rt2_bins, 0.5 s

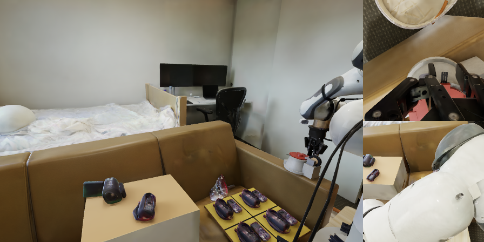R 350 -601 326, -2 5 -100, -84 54 4, 31. Camera 1 467 776, 81 -52 -28, -54 -84 0

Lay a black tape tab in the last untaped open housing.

0 128 128 128 128 128 128 166
